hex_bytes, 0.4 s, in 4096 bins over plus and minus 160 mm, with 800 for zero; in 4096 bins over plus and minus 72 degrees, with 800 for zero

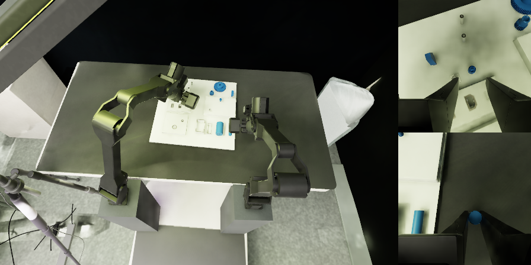R 220 847 487, 2 85 52, 100 0 -3, 12. L -67 836 626, 25 86 46, 89 -1 -46, 34. Camera 887, 1 88 47, 100 -1 0

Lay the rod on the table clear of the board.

7DA7FB8087FD801803FFF84F81291880C803813A89
